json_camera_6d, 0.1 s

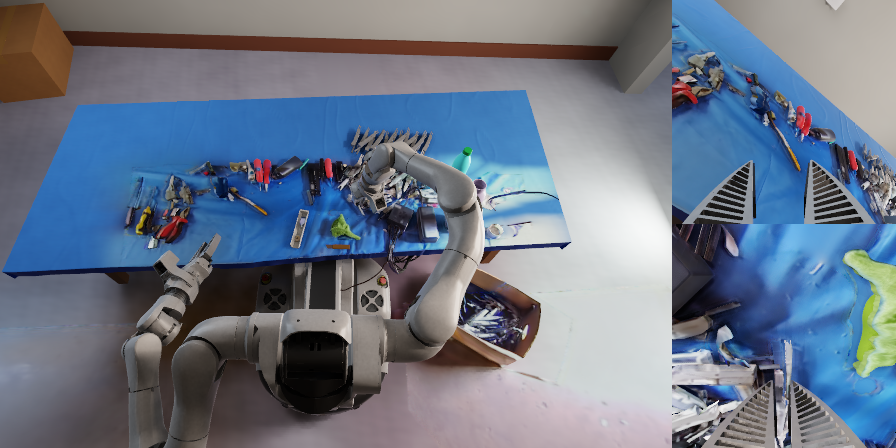R 88 -82 1469, -12 26 96, -91 36 -21, 13. L -391 57 1227, 12 -56 82, 76 -48 -44, 50. Camera 1279, 2 -48 -88
{"right": {"position": [0.088, -0.082, 1.469], "rotation": [0.401, 0.895, -0.195, -0.908, 0.360, -0.213], "gripper": 0.013}, "left": {"position": [-0.391, 0.057, 1.227], "rotation": [-0.639, -0.676, -0.368, 0.760, -0.480, -0.437], "gripper": 0.050}}

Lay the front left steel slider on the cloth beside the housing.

{"right": {"position": [0.085, -0.099, 1.441], "rotation": [0.400, 0.897, -0.187, -0.908, 0.361, -0.214], "gripper": 0.000}, "left": {"position": [-0.391, 0.057, 1.227], "rotation": [-0.638, -0.676, -0.368, 0.761, -0.480, -0.437], "gripper": 0.051}}
